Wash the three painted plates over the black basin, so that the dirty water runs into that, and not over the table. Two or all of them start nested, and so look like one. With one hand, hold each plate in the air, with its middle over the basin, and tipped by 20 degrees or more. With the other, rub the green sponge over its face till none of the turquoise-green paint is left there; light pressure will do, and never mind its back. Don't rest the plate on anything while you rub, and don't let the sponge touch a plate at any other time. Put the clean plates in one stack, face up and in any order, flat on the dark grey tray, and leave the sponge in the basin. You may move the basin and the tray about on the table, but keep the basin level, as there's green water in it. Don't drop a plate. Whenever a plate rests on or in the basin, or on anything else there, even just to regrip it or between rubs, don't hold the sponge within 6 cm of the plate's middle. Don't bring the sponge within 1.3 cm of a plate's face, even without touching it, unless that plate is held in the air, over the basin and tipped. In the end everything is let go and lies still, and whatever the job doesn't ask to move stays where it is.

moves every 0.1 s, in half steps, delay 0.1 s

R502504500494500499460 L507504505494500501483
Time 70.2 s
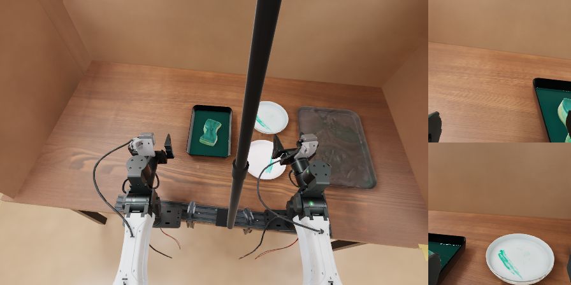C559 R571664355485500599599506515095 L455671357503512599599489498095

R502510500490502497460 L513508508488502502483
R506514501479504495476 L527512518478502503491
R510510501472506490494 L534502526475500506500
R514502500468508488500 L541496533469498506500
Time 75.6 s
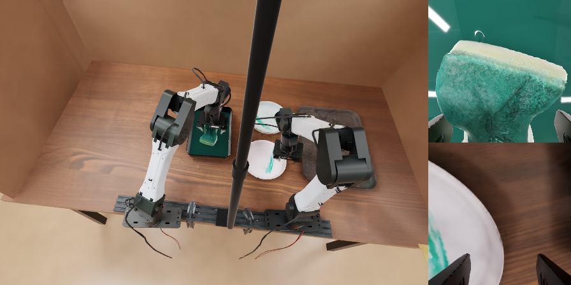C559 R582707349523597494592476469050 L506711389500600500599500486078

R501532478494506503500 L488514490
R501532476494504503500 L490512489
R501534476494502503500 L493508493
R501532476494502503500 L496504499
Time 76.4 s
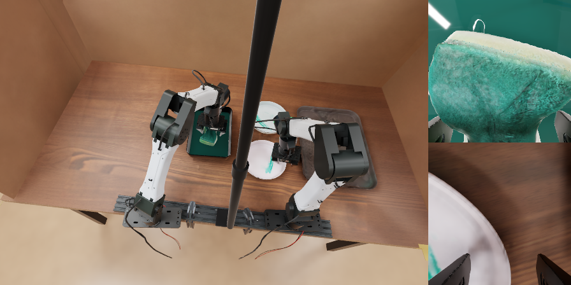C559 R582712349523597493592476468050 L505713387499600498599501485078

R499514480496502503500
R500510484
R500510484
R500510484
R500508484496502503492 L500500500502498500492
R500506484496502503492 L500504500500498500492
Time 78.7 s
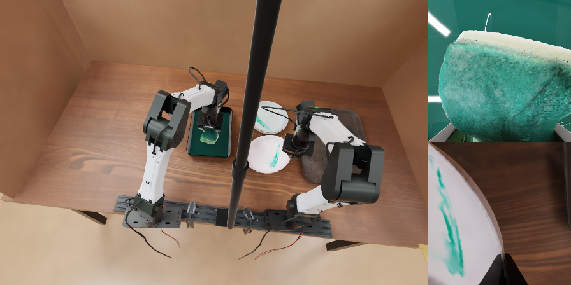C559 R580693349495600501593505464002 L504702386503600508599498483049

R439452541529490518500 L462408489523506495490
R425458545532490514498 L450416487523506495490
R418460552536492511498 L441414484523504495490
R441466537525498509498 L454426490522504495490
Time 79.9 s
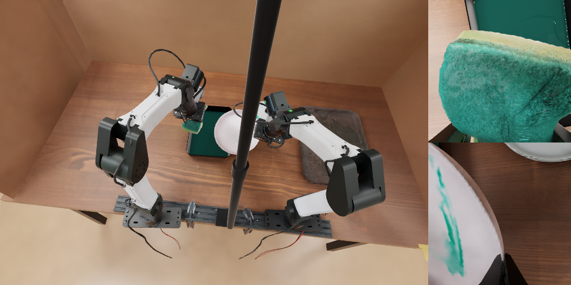C559 R548684367482591538595526483002 L487673379511594533597497476049

R434504532522500499498 L523476493525506492490
R436508531522500499498 L537494491521506493490
R464508517514504498498 L526498486514504496490
R470508516512504496498 L527498488514502496490
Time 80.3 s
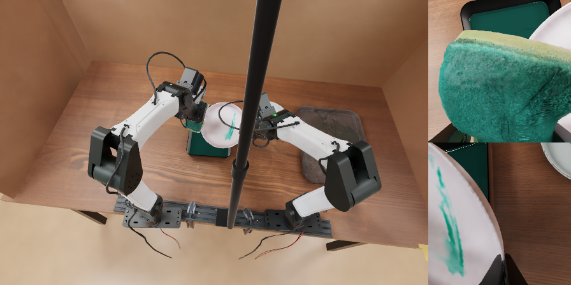C559 R536684373479585549595529490002 L492672379516590541596496472049

R470504518514502498498 L527494494516500496490
R463504521514500498498 L533496493516500496490
R468502517512500498498 L527494492514498496490
R474500516512502498498 L519494493512498496490
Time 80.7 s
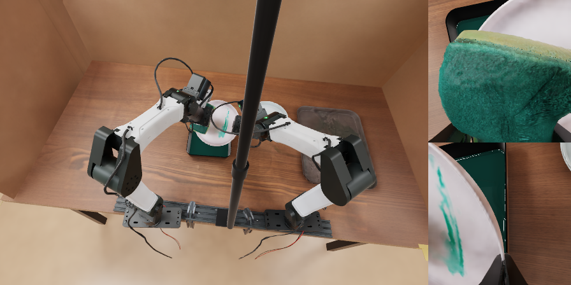C559 R530686376479582553595529492002 L497674379518587546595496470049

R480494515512502498498 L513490494512498496490
R486492514510502499498 L509490495510498497490
R486494514508502499498 L509488495510498497490
R484492514510500501498 L511488494510498497490
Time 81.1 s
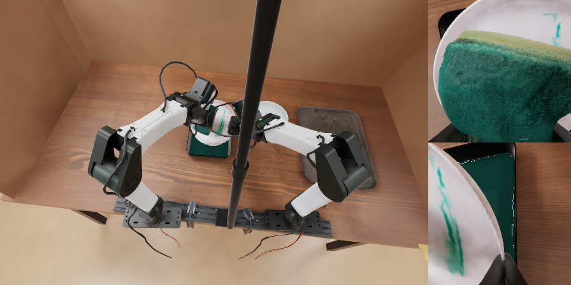C559 R528687377480580556595529493002 L499675379518586548595497470049

R480488515510500501498 L511490494510500497490
R480488515510500501498 L511490494510500497490
R486490512508500501498 L507490495508498497490
R490486512508502501498 L503488495508498497490
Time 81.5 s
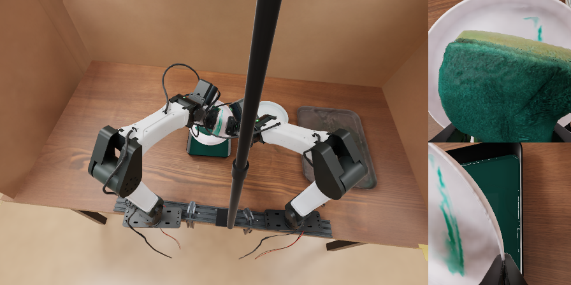C559 R525687378480579558596529494002 L501675378519585550595497469049

R493482511508502501498 L499488496506498497490
R493484509506502501498 L499488494506498497490
R493484509506500503498 L499486494506498497490
R493484509506500503498 L499486494506498497490
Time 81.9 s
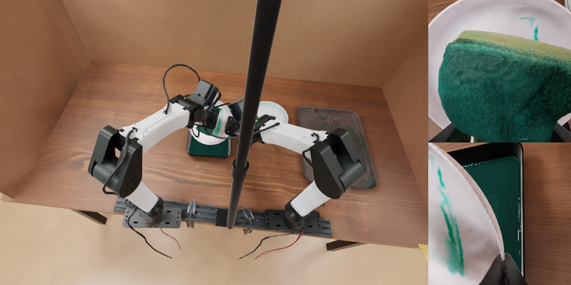C559 R525687378480578559596529494002 L501676378519584550595497470049

R493486507 L499486496506500497490
R497488505 L500488498
R497488505 L500494500
R497490505
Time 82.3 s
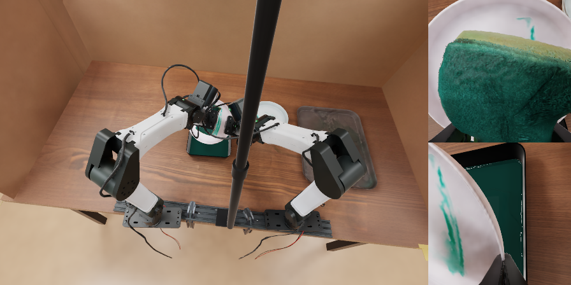C559 R525687379480578560595529494002 L501674378520583552595496470049

R497490505
R497490505
R499492504
R498492502
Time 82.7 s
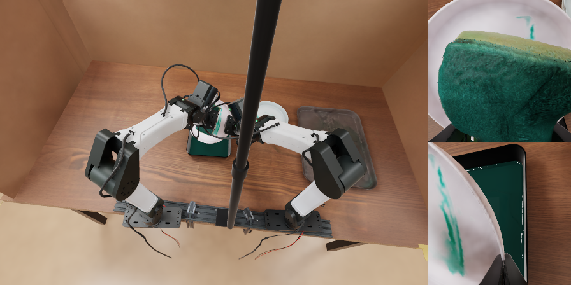C559 R525686379479577560595530495002 L501674378520583553595496470049

R500496500
hold
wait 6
L503512508500500500506
L504524516
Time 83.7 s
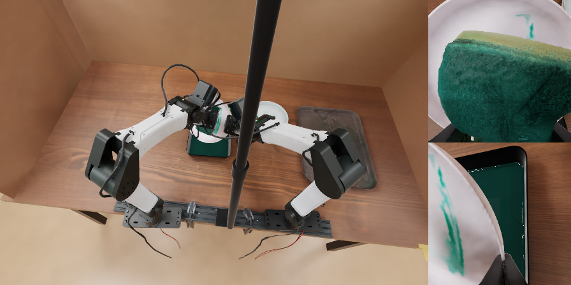C559 R525686379479577560595530495002 L502673379520582553595496470049

L508544525
L507568533496500503500
L504576532495500505500
L499570524493500505500
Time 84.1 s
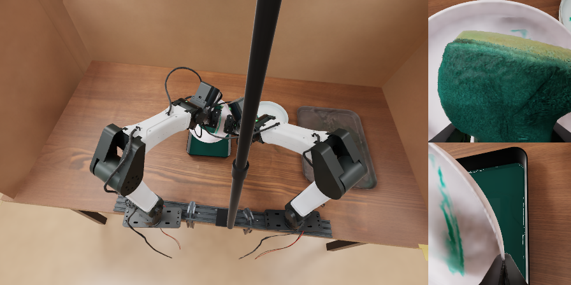C559 R525685379479577561595530495002 L505679383522580556595496469049

L497552521493500505500
L493542519494498503500
L482534513488494500500
L469530506484488498500
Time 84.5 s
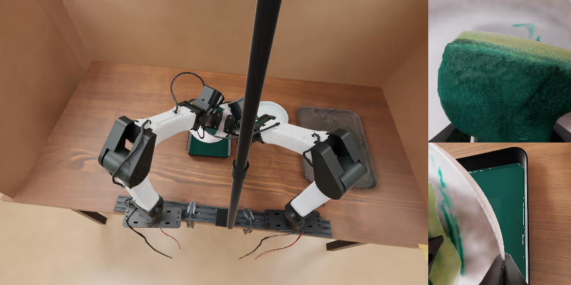C559 R525685379479577561595530495002 L505684386521581555595496469049

L489526493480490489500
L516520488481492478500
L534510495488492471500
L539504507492492469500
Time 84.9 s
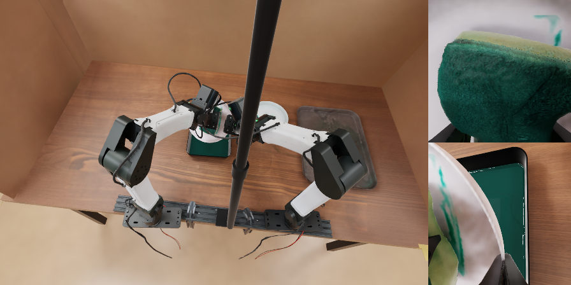C559 R525685379479577561595530495002 L505685386523582553596489474049

L512502514496486474500
L482506519498482482500
L458520506497476490500
L439526498497470496500
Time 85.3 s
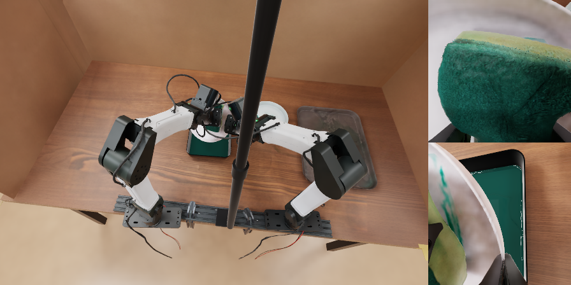C559 R525685380480576561595529494002 L507683388529577556595479479049

L453528484495466505500
L473530480491462511500
L497516490490462512500
L512506500485464510500
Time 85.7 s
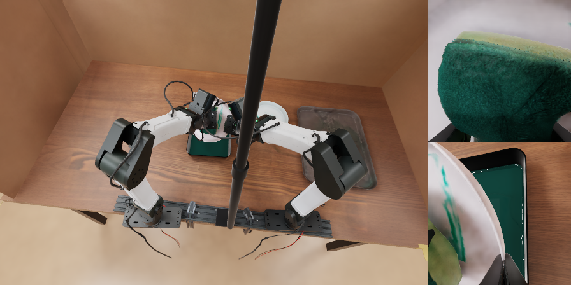C559 R524685379479577560595530495002 L502687383518581556598482494049

L516484530486466502500
L517468550489470493500
L502474546492476483500
L491488536491482477500
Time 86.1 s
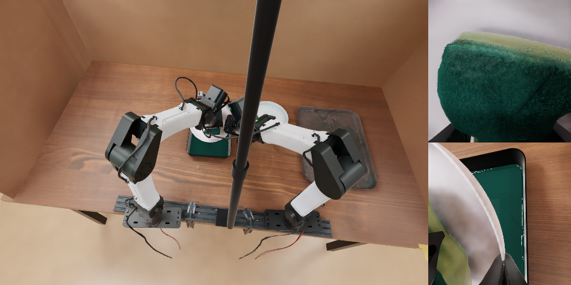C559 R525685379479577561595530494002 L506684386512585551598483506049

L469510512490488471500
L456520500493490467500
L468524484498488468500
L492526471498488468500
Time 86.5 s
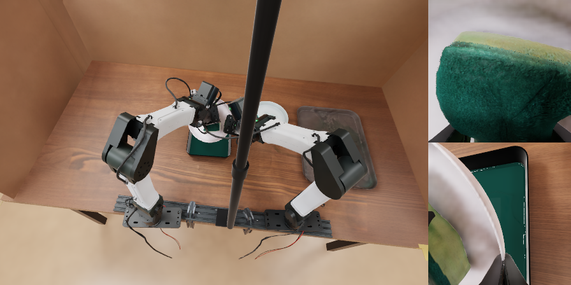C559 R524685379479577560595530495002 L501686387522582552594468511049

L532510481500488472500
L551500493499486476500
L544488508499480482500
L525486521500476488500
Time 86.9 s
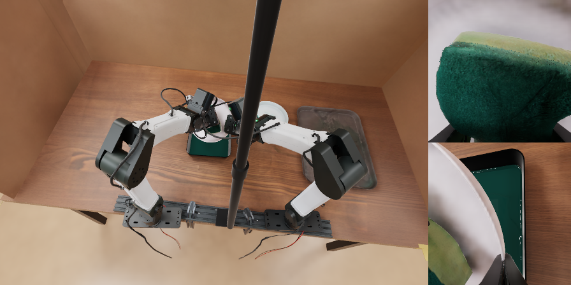C559 R525685379480577561596529495002 L507685385529578556589456515049

L484496527498468498500
L461500526495466505500
L457510508489466508500
L459520496485466510500
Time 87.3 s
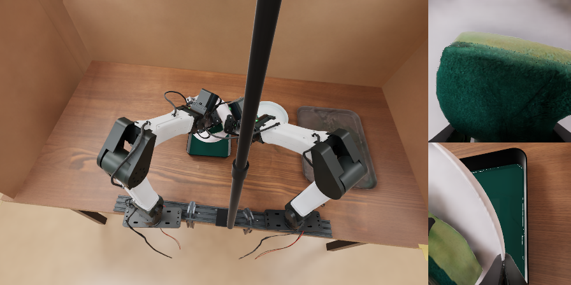C559 R524685379479577561595530495002 L504686385521580556586458528049

L487514496483468506500
L515504504482470502500
L534480528487476492500
L537468545488480484500
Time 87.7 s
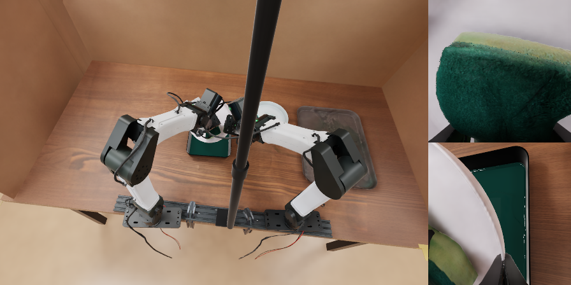C559 R525685379479577561595530494002 L503688383511587549583465543049

L525470549493484477500
L520478544496488470500
L486502518500490468500
L464514505505490465500
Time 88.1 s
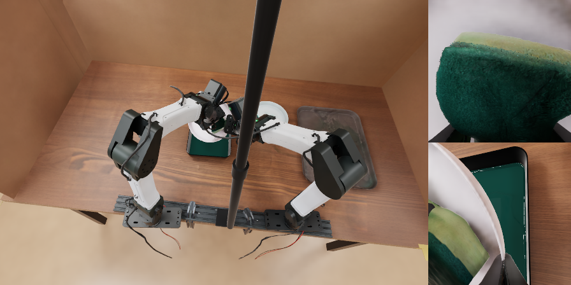C559 R525685379479577561595531494002 L507683389519585550576455547049

L458532474506486471500
L460540457505482475500
L495532466502480484500
L519520479499478490500
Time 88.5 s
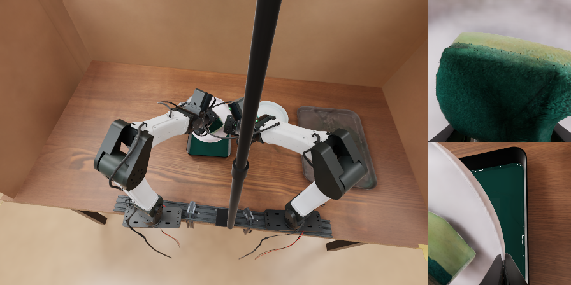C559 R525685379479577561595530495002 L502686385528576558564440547049

L526498511495474497500
L525482533494470499500
L505480548488466504500
L493476549488466504500
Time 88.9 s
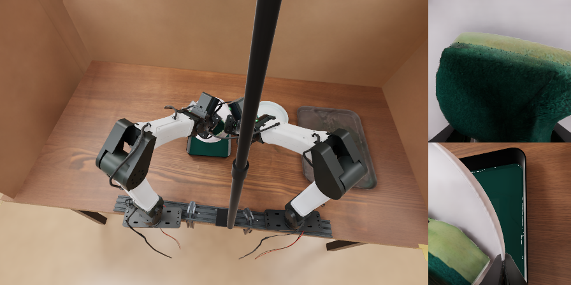C559 R525685379480577561595529494002 L506686385521580556560444557049

L475492526484468502500
L462510503480470499500
L476522487479476495500
L488526484479478491500
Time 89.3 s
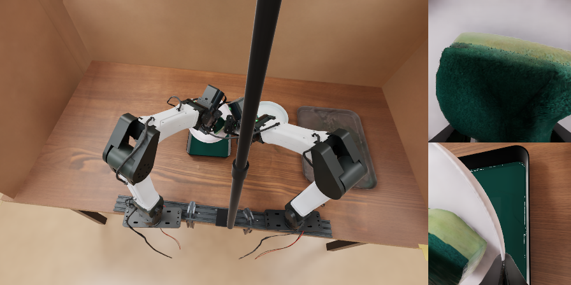C559 R524686379478577560595531495002 L503686384514585550553450569049

L508510497482482484500
L526498511485484478500
L516474510494494485500
L498454500503502492500
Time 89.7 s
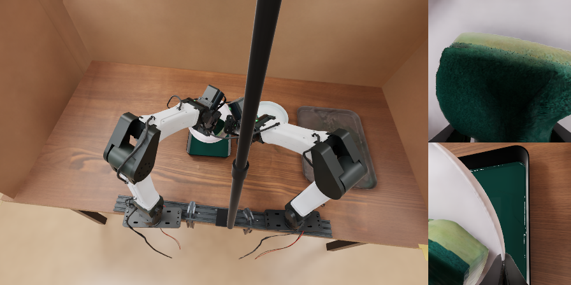C559 R524685379479577560595530495002 L505687383517587546545452575049

L473428482510512501500
L456400474519520505500
L444404472519522507500
L437430470516522512500
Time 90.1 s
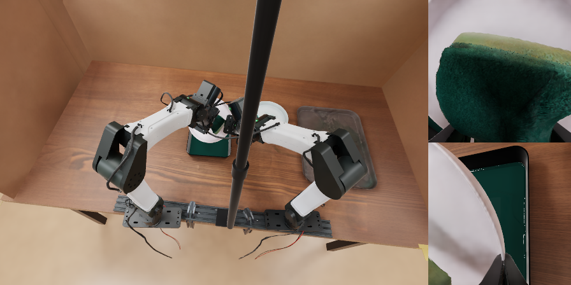C559 R524685379479577560595530495002 L500673379520583551551446567049

L455470480506516511500
L476494489501510508500
L490508497497506505500
L492510497
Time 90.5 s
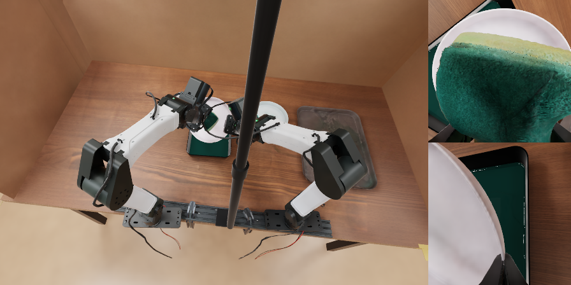C559 R525685379479577560595530495002 L496668377520582554557446562049

L492508499
L492508499
L494506499
L496506499
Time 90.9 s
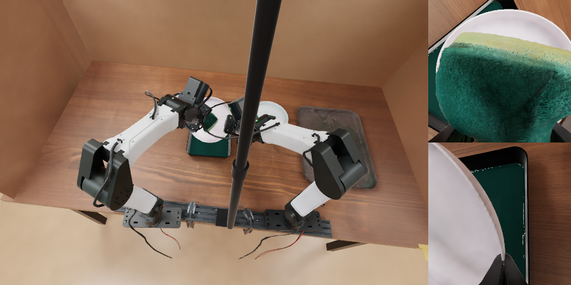C559 R525685379479577561595530495002 L495668376520582553558446562049

L498504500
hold
hold
hold
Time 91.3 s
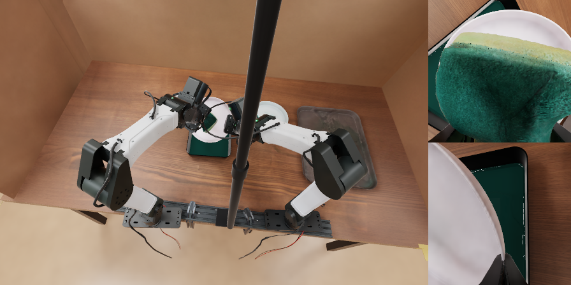C559 R525685379479577561595530495002 L495669376520583553558447562049

R516502498498502500498
R532504496496504503498
R557510490492504503498
R580522483486506504498
R581534474482504502498
R580538469480500503498
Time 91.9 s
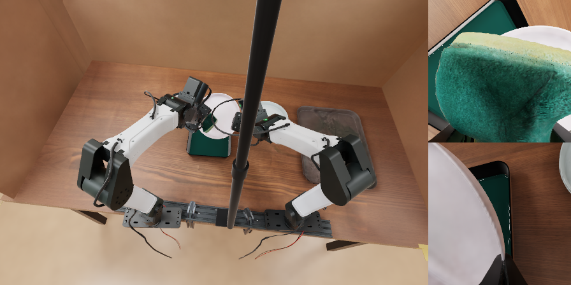C559 R535683380481576562593534488002 L495669376520583552558447562049

R578538467480498505498
R582538466480498505498
R550534471484494504498
R548534469482492504498
